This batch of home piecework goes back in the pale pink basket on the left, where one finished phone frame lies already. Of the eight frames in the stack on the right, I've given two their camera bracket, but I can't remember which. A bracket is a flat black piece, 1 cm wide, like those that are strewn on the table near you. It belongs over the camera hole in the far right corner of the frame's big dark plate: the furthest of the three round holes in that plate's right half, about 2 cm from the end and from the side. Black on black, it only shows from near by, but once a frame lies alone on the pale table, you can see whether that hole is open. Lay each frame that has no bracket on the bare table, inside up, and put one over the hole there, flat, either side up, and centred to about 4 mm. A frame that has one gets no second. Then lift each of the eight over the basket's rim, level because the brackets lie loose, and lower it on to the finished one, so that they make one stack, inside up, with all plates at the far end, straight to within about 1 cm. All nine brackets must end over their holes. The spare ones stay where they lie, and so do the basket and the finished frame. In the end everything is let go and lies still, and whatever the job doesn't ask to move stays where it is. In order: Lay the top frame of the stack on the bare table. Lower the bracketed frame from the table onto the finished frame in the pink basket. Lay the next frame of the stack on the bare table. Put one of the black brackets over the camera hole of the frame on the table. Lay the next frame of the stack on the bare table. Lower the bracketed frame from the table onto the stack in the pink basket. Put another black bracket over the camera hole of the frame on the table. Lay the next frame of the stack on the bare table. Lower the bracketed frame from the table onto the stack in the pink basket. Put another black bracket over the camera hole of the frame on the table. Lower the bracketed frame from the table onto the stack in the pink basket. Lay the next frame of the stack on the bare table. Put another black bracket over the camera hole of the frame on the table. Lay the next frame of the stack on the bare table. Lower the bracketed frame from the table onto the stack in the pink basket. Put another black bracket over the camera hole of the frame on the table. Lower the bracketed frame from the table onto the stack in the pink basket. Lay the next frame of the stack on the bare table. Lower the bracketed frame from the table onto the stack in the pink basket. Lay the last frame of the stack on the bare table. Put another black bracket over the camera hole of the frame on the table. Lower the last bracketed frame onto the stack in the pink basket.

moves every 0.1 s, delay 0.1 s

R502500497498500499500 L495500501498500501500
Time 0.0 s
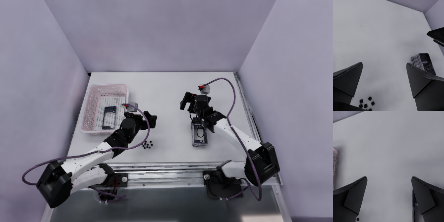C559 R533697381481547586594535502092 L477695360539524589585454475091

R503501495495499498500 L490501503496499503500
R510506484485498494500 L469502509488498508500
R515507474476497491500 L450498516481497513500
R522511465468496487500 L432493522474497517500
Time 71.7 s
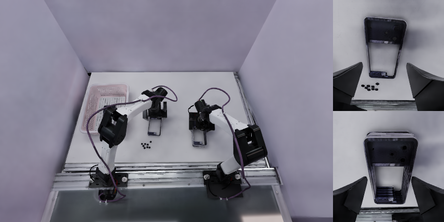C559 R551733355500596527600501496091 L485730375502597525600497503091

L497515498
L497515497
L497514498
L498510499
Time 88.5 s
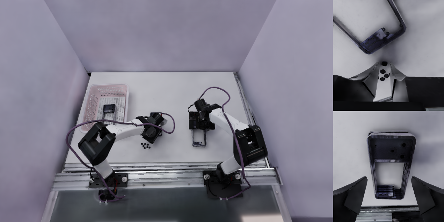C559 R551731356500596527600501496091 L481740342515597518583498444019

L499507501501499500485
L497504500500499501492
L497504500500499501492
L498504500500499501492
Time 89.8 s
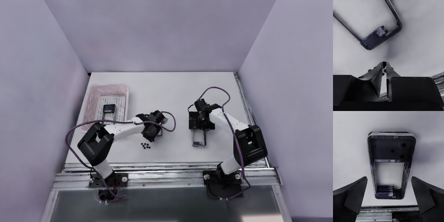C559 R551731356500596527600501496091 L482735342515597517583497444009

L511481562501470500492
L514492578499462501492
L514497581498458501492
L511499570498461501492
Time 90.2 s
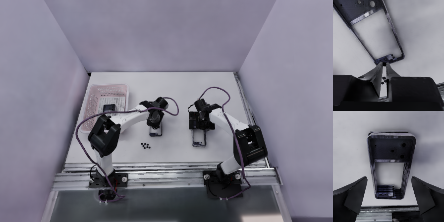C559 R551731356500596527600501496091 L487731363512597523593497465009

L509499559499464501492
L502501534498474502492
L498502516498482502492
L493500502498488502492
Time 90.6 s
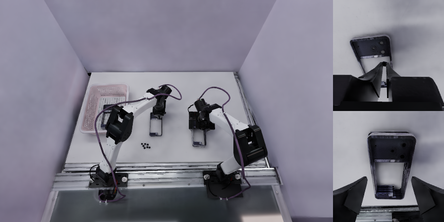C559 R551731356500596527600501496091 L492734382505597525600496493009

L494495500499492501492
L495492502500494501492
L495493502500495501492
L495492502500495501492
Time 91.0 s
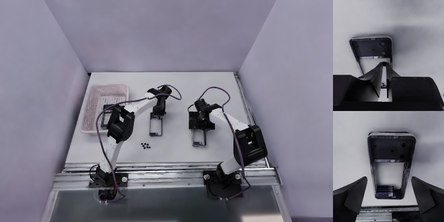C559 R551731356500596527600501496091 L491735381503597523600497497009

L495492503501495501492
L496493503501496501492
L497494503
L498496502
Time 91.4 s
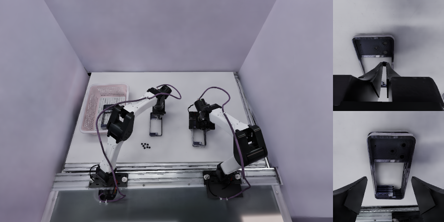C559 R551731356500596527600501496091 L490734381502597523600498500009

L500497501
hold
hold
hold
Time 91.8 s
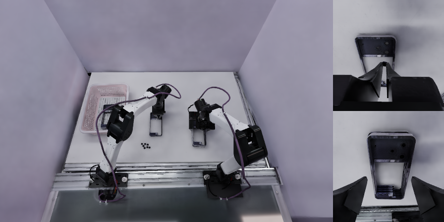C559 R551731356500596527600501496091 L490733382501597524600499502009

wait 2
L501500505
L501499510
L502502521
L501508528
L498518520497501502492
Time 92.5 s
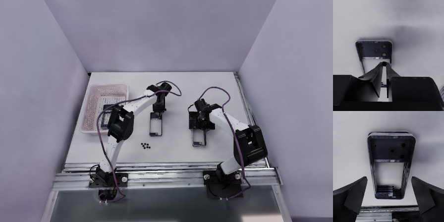C559 R551731356500596527600501496091 L491731385503596526600497502009

L496525508496502502492
L496522496496502502492
L499517495497503501492
L499515495497503501492
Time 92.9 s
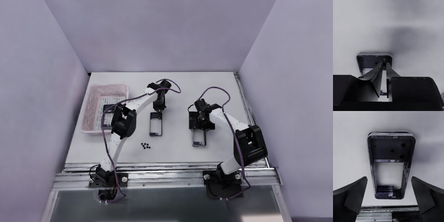C559 R551731356500596527600501496091 L491734392502596526600497504009

L499514495497503501492
L499514495498503501492
L499514495498503501492
L500514495498503501492
L500513496498503501492
L501510497
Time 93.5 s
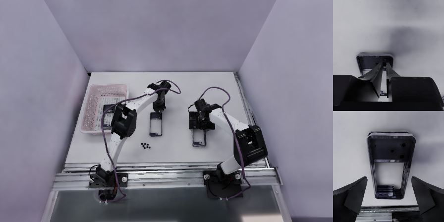C559 R551731356500596527600501496091 L490735391501597525600498504009

L501508498
L501506498
L502505498
L502503498
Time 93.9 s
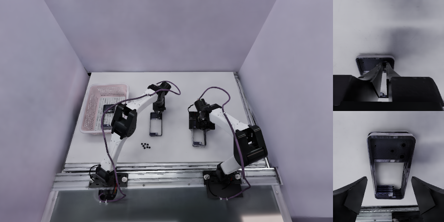C559 R551731356500596527600501496091 L490737391501597525600499502009

L502501499
hold
hold
hold
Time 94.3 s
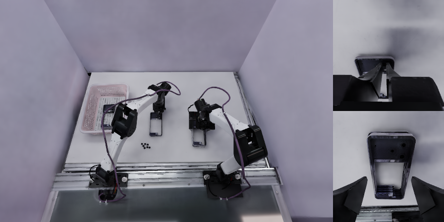C559 R551731356500596527600501496091 L490738391501597524600499502009

L501499499
L502498499
L501498499
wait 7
L500501500
L501503500
L500503500500499500514
L500503500500499500506
L500503500500499500505
L500503500
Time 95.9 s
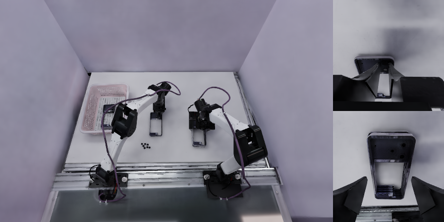C559 R551731356500596527600501496091 L490738391501597524600498502017

L501503500
L500503500
L500503500
L500503500
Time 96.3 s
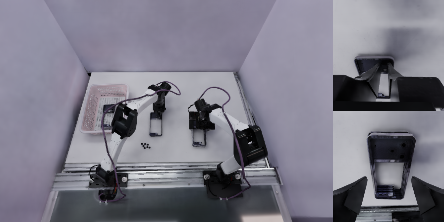C559 R551731356500596527600501496091 L490738391501597524600498502015

L500502500
R501501500500501500500 L501496500
R501503500500502500500 L500491500
R501507500 L500477500
R501512500 L500464500
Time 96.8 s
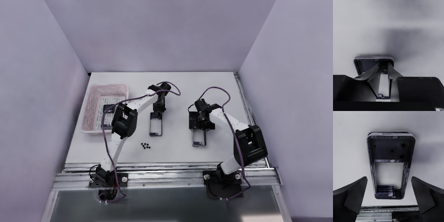C559 R551731356500596527600501496091 L490739390501597524600498503015

R501513500 L500462499
R501513501 L499468496
R500509503 L492482478498501501540
R499508503 L487485464498501501540
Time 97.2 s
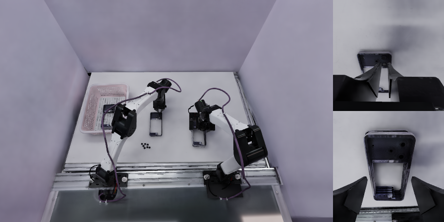C559 R551733355500596527600501496091 L491733391501597524600498503020

R499507502 L484485454500501500540
R500507501 L488474457505500497539
R500507501 L498475477509500494535
R500507501 L503484493510499493521
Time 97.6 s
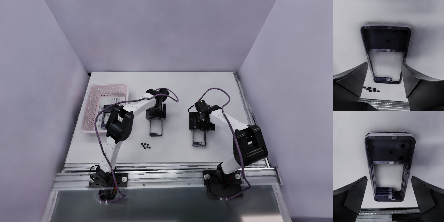C559 R551733356500596527600501496091 L484736375496599516600504501080

R500507500 L505495505508499495500
R500506500 L503502507506499497500
R500504500 L503496507505500497500
L502492507505500498500
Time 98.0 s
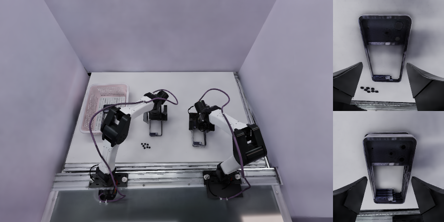C559 R551734356501596527600501495091 L485736373500598520600500502091

L501491505504500498500
L500490504503500499500
L500490503
L500489503
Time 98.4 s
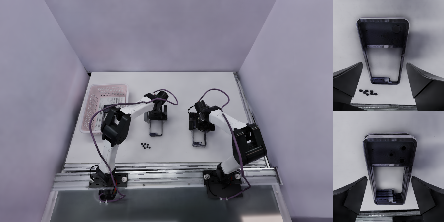C559 R551735356501596527600501494091 L486737374501598522600499502091

L500489503
L500490503
L499490503
L500490502
L500491502
L499494502
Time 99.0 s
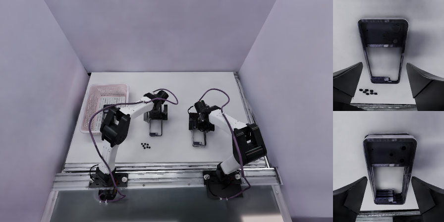C559 R551735356501596527600501494091 L486735374501597523600498502091

L499498501
hold
hold
hold
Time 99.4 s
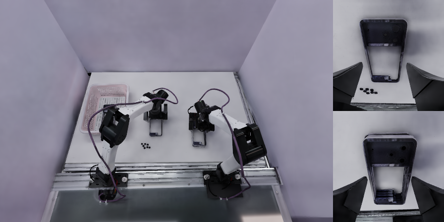C559 R551735356501596527600501494091 L486734374501597524600498502091

hold
hold
hold
hold
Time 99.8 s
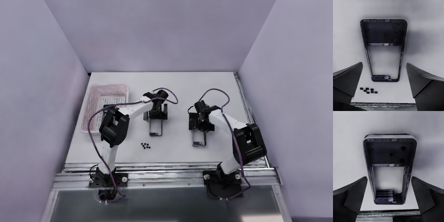C559 R551735356501596527600501494091 L486734374501597524600498502091

hold
L500502499
L498502501
L496502502
L496502502
L497502501
L497502501
L497502501
L497502501
L497502501
L497503501
L498504500
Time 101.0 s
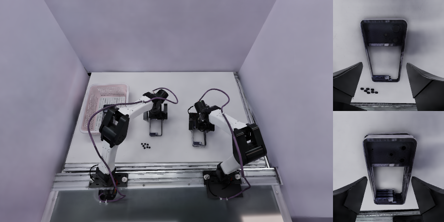C559 R551735356501596527600501494091 L485734375501597524600498502091

L499508500
L500512499
L500516499
L500519498
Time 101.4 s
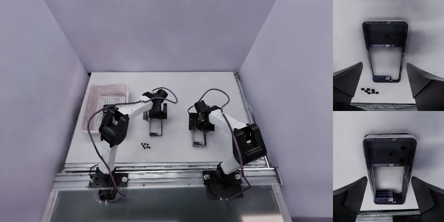C559 R551735356501596527600501494091 L485734375501597525600498502091

L499520497
L499519497
L499517497
L499516497
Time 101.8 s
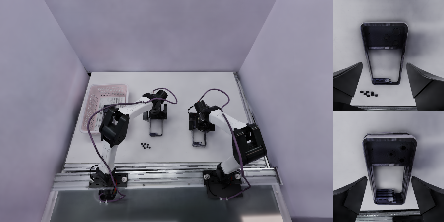C559 R551735356501596527600501494091 L485735375502597525600497502091

L498516496
L498515495
L498515495
L498514495
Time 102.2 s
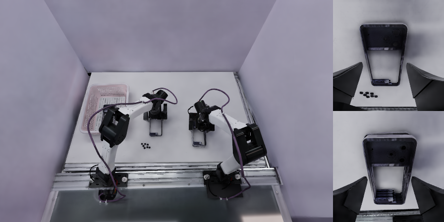C559 R551735356501596527600501494091 L485736376502597526600497502091

L499511497
L500507499
L501502499
hold
